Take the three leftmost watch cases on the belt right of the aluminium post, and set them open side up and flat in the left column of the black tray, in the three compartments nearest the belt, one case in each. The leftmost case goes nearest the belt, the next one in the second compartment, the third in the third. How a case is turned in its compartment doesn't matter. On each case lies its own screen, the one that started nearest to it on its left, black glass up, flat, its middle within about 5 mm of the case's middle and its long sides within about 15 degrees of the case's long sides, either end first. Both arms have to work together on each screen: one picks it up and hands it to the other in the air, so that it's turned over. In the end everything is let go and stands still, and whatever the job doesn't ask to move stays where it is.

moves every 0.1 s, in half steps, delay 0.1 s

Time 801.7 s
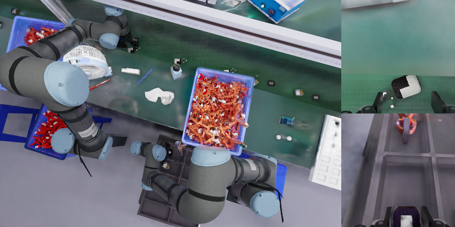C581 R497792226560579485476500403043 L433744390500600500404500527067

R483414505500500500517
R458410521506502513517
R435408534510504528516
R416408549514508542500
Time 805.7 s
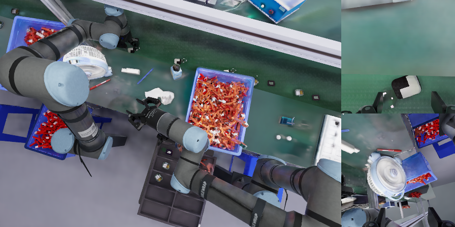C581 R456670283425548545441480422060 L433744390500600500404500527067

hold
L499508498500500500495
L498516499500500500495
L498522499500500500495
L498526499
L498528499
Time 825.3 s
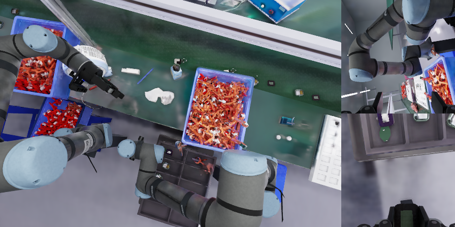C581 R451764232506600493461496408036 L447664289577514438499598520068

R621616365475484422490
R626604369477484421490
R623584381479486427490
R610564399483488436490
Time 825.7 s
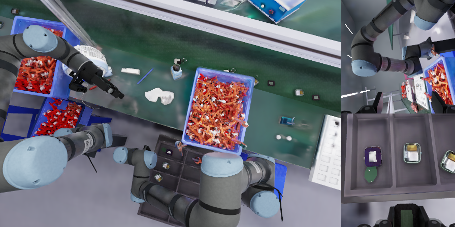C581 R465778216538591485467498406036 L447664289577514438499598520068

R591546419487492448490
R568530441491494461490
R543518462495496474490
R527510478496498485490
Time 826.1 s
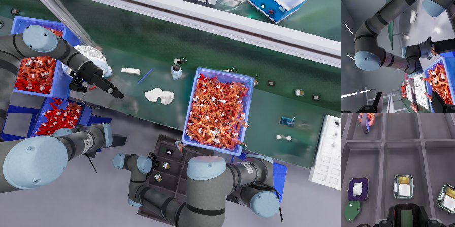C581 R476783207556581482470500405036 L447664289577514438499598520068

R513506488498498492490
R507504494
R503502497
R503502497
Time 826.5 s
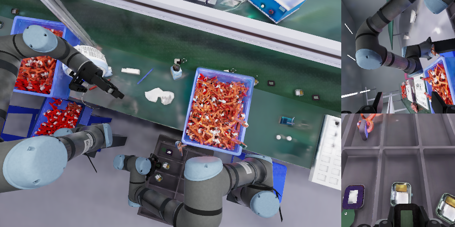C581 R477783206559579482470500404036 L447664289577514438499598520068

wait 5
L501502502504502499500
L501512510510504499500
L500528521520510496500
L500550535532516495500
L502570551543522492500
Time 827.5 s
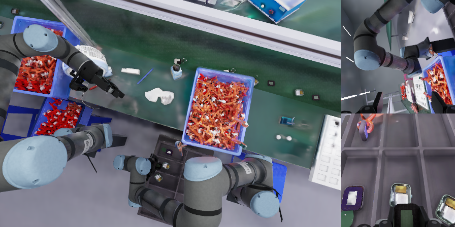C581 R478783206559579482471500404036 L447666291576517437500597526068

L505590567557530489500
L510608585567536487500
L517624599576542482500
L523638616584548480500
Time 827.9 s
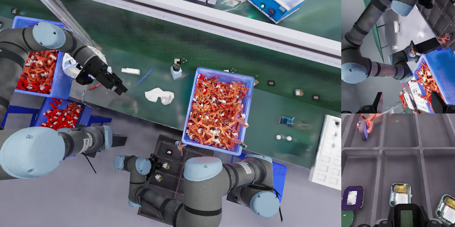C581 R478784206559579482471500404036 L448677299569529434509587548068

L536648629587554477500
L545654639591558476500
L557656646592560473500
L568656649592562473500
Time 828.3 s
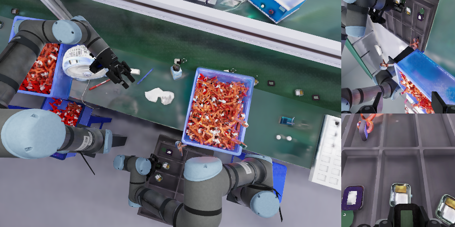C581 R478784206559579482471500404036 L452695315558548434530563572068

L581652647590562472500
L588644643586562473500
L594634635580560475500
L594622623572556477500
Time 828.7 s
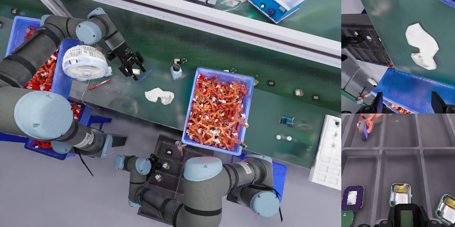C581 R478784206559579482471500404036 L461713333548566442555529578068

L592606609565550479500
L583590590555544482500
L571572571544536485500
L552552551533526490500
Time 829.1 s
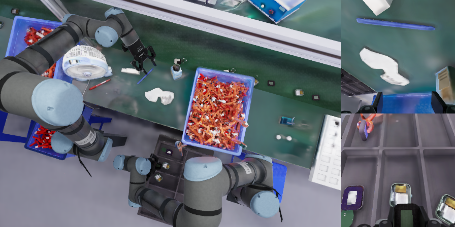C581 R478784206559579482471500404036 L471725345543576451572504569068

L534534532521516494500
L520520519512510497500
L511512509506504498500
L506506505
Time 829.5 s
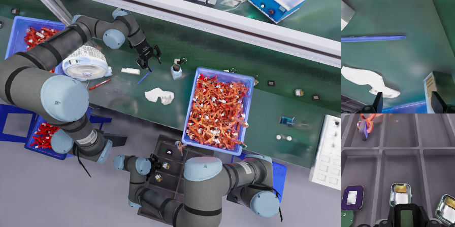C581 R477783206559579482471500404036 L475729349542579455576496564068

L502504501
hold
hold
L509510508507510502500
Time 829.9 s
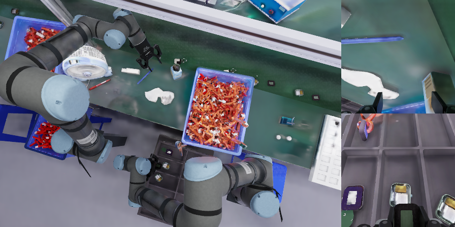C581 R477783206559579482471500404036 L476729350542579456577496564068

L536530529522536510500
L577554563545570518500
L623576593566602527500
L665584610578622531500
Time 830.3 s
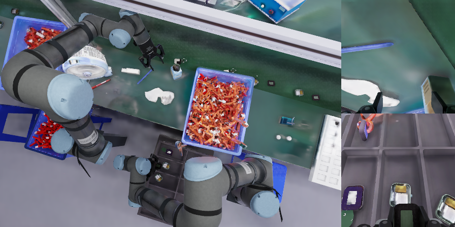C581 R477783206559579482471500404036 L480732353533584458585494553068

L686578608580624531500
L669560586566604527500
L623538558545572520500
L578520533529542512500
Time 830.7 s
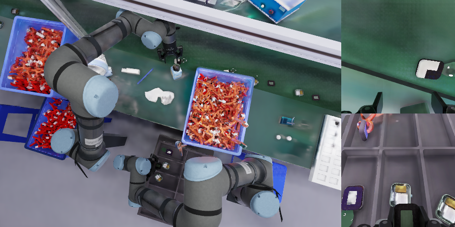C581 R477783206559579482471500404036 L501743366503598480600497500068

L542510517514522506500
L519504509507510502500
L509500504
hold
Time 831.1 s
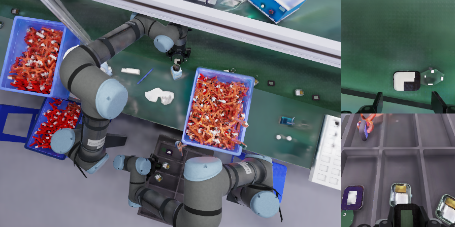C581 R477783206559579482471500404036 L506744368499599486600500491068

hold
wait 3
R510502499500504500490
R522506498500506500490
R534510494500508500490
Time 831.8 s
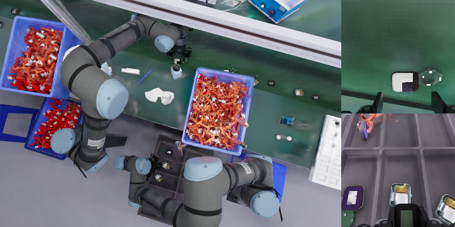C581 R478784206559579482470500405036 L507744368499599486600500490068

R541512492500510500490
R546512493500512500490
R546512493500512500490
R544512493500512500490
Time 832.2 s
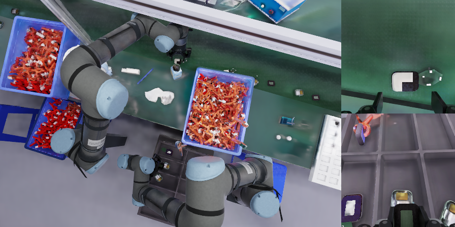C581 R483785205558579479466500406036 L507744368499599486600500491068

R539518491500508500490
R536524489
R532528489
R526534490
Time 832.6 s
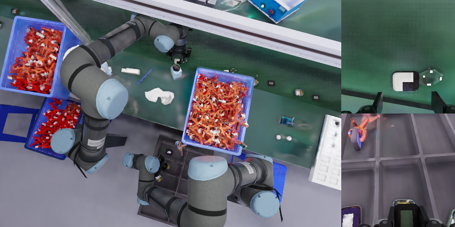C581 R488787204557579477463500407036 L507744368499599486600500491068

R521538492
R515534494
R511530495
R507522496
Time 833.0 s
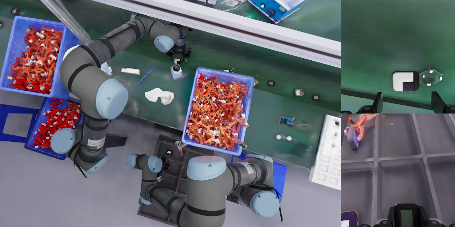C581 R490790204557579477463500407036 L507744368499599486600500491068

R505518496
R505514496500500500514
R503510497500500500508
R503508497500500500508
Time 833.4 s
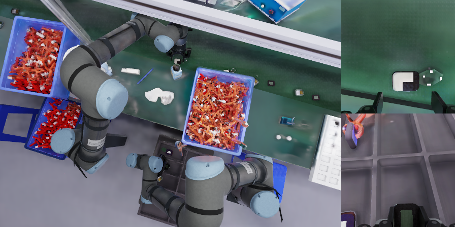C581 R490792204557579477463500407036 L507744368499599486600500491068

R503506497499500498508
R503486497
R503464497
R494438502499500498517
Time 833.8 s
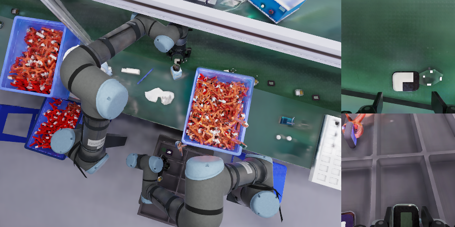C581 R490792203557579477463500407043 L507744368499599486600500491068

R485416504500500500517
R490400530511492495517
R498390557520484490516
R510382583531476485500
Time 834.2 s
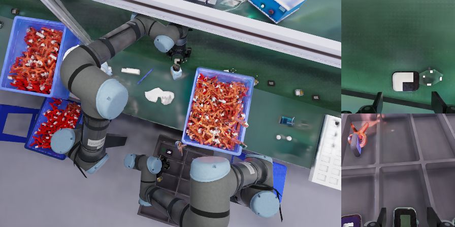C581 R490782205559578480464503407060 L507744368499599486600500491068

R516376597538470481500
R520370605541468478500
R521366608543466477500
R520362611543466477500
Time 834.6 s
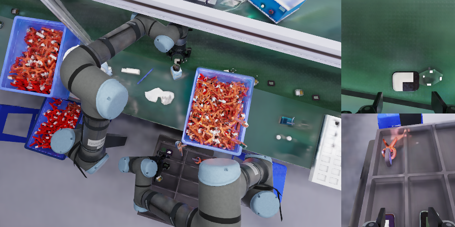C581 R492768217567574499477520405060 L507744368499599486600500491068

R519358613543466477500
R516356612545466476500
R512354611545466476500
R507352610545466476500
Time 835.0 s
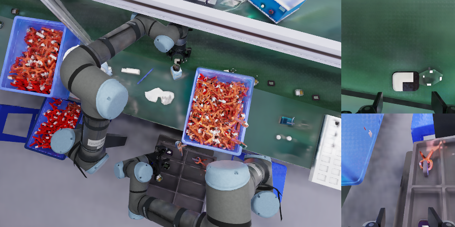C581 R495752230573565522493539408060 L507744368499599486600500491068

R503350610543466477500
R496348607543464477500
R491348605541464478500
R484346603541462478500
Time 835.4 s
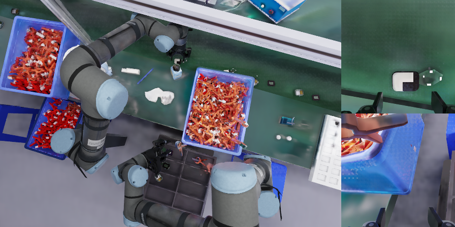C581 R495734243574551544511555417060 L507744368499599486600500491068

R477346600541460478500
R470348596539460478500
R463348594540458480500
R453352589538456481500
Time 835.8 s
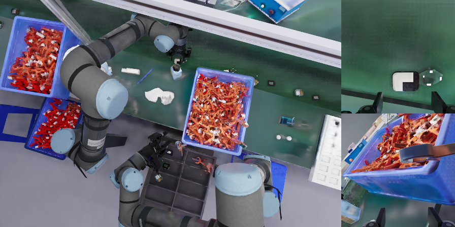C581 R493716255569535563529566431060 L507744368499599486600500491068

R446354587536454481500
R436358581534452482500
R429362577532452482500
R442396557523462487500
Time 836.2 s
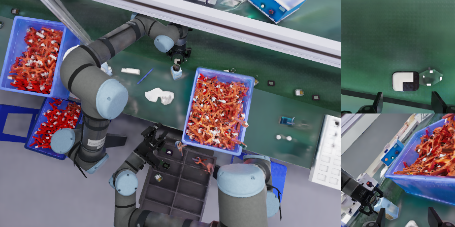C581 R486699266558519579547572449060 L507744368499599486600500491068

R459430537514474492500
R475458520507484496500
R486478510504492499500
R493486504
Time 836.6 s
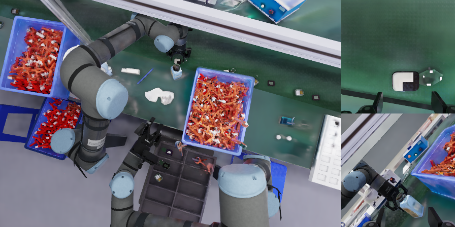C581 R482691270550512586554573459060 L507744368499599486600500491068

R497492503
R498494501
hold
hold
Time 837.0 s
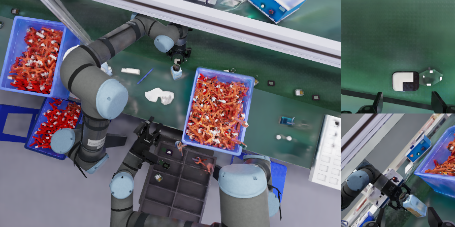C581 R481690271549511587555573460060 L507744368499599486600500491068

hold
hold
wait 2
L500508500500500500488
L499516502500500500488
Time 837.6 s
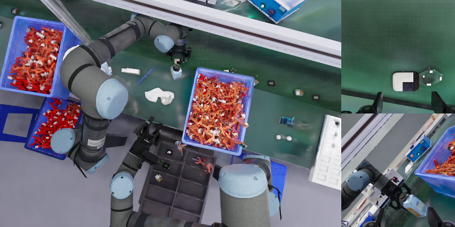C581 R481690271549511587554574460060 L507744368499599486600500491068

L499522504500500500488
L499526504
L499526504
L499524502
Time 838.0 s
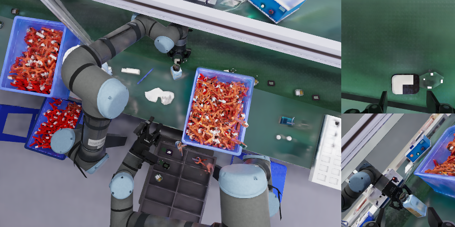C581 R481690271549512586554574459060 L507746369499599486600500491056

L499522502
L499520502
L499520502
L499518502
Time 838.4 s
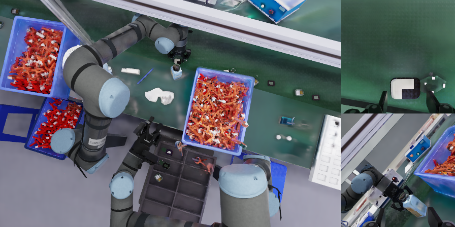C581 R481690271549512586554574459060 L507749369499599486600500491056

L497516503
L497514503
L497512503
L497510503
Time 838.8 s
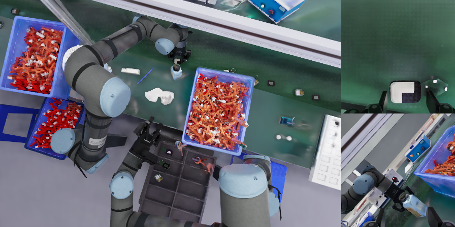C581 R481690271549512586554574459060 L507750369499599486600500491056

L497510503
L499508502
L498508501
L498508501
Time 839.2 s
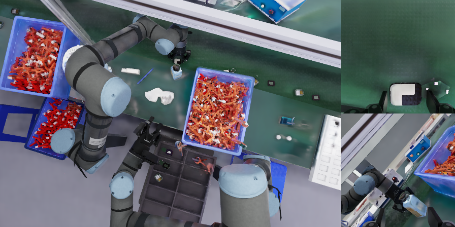C581 R481690271549512586554574460060 L507751369499599486600500491056

L498508501
L498508501
L498508501
L498508501
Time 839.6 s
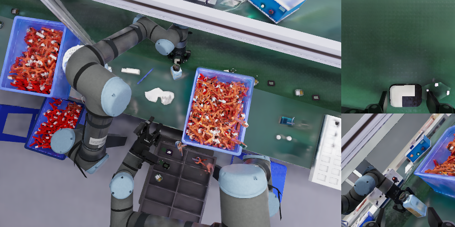C581 R481690271549511586554573460060 L507752369499599486600500491056

L496510501
L500500500
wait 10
L498498501
L496496499
L496496499
L496496499
L496496501500500500460
L496496501500500500460
L497496503500500500460
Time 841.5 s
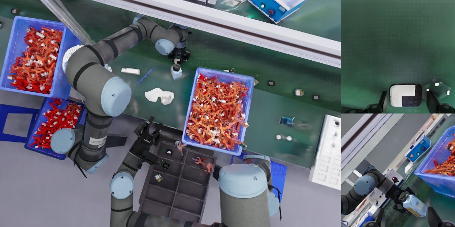C581 R481690271549511586554573460060 L507752369499599486600500491056

L497496503
L498494501500500500460
L496494501500500500460
L496494501500500500460
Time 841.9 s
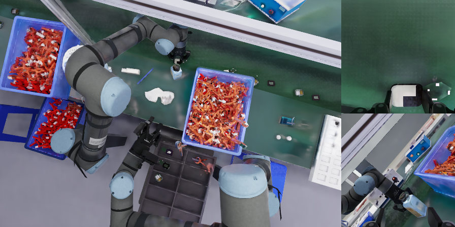C581 R481690271549511586554573460060 L507751369499599486600500490043

L498494501500500500460
L498494501
L498496501
hold
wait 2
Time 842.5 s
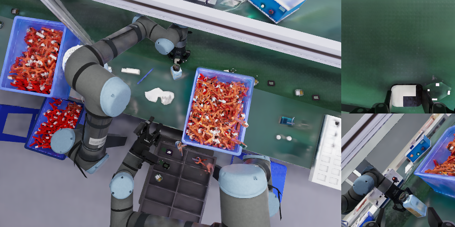C581 R481690271549511586554573460060 L507750369499599486600500490043

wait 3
L500480500
L500460500
L491456498494488493490
L485456498490474486490
L478462496482462482490
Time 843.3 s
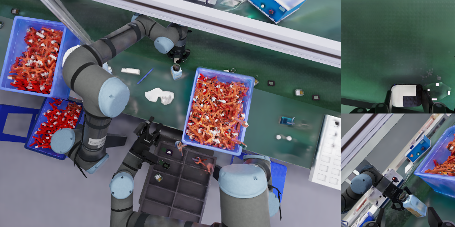C581 R481690271549511586554573460060 L506746369500599485600499493043

L471470492477456480490
L468472491473452479490
L468474491471450479490
L466474489468450482490
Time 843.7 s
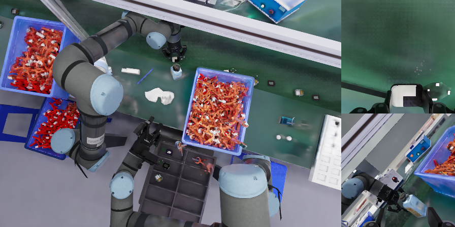C581 R481690271549511586554573460060 L502743368512596477599490512043

L466476489466450483490
L465476487464452485490
L465476487463452488490
L467476487460454491490
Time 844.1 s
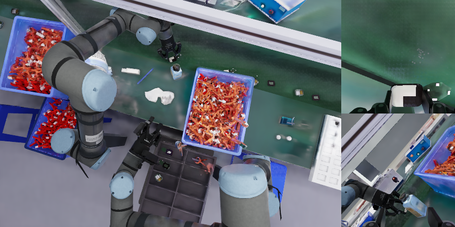C581 R481690271549511586554573460060 L498740367524591467593487533043

L468478489458454493490
L468478489455456496490
L468480489454458499490
L468480489452460501490
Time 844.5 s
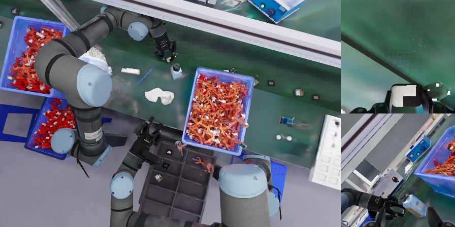C581 R481690271549511586554573460060 L494737365534584457585492552043

L469482488451462502490
L470484490449464504490
L471486488446466507490
L471486488445470510490
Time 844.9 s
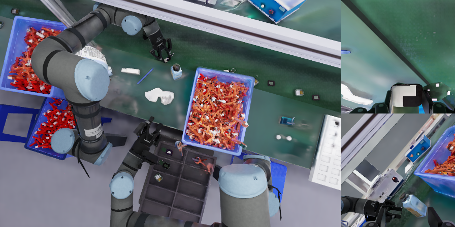C581 R481690271549511586554573460060 L490735364540574446576506565043

L471486488445472512490
L473486487446476514490
L475486486448478515490
L480490489456484513490
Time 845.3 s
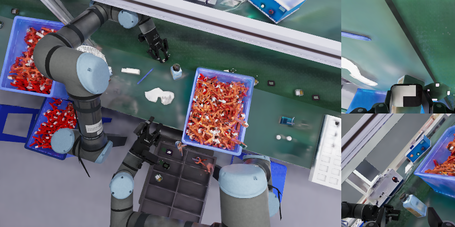C581 R481690271549511586554573460060 L486733362543563435568525569043

L480488487456486515490
L479486485453488516490
L478482483449490517490
L478478481445492520490
